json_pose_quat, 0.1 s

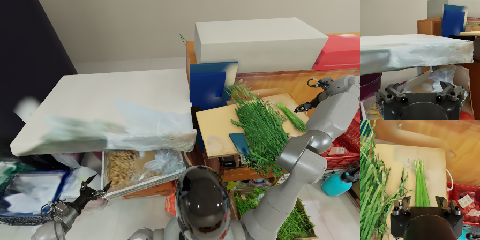R 517 -611 884, 52 -11 -84, 11 -97 20, 60. L 307 446 695, 88 -40 -25, -41 -91 1, 97. Camera -117 50 1527, 69 -2 -72, -6 -100 -3
{"right": {"position": [0.517, -0.611, 0.884], "rotation": [0.081, 0.957, 0.082, 0.266], "gripper": 0.060}, "left": {"position": [0.307, 0.446, 0.695], "rotation": [0.130, 0.775, -0.164, 0.597], "gripper": 0.097}}

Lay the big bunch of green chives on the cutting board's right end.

{"right": {"position": [0.516, -0.611, 0.889], "rotation": [0.084, 0.957, 0.081, 0.267]}}
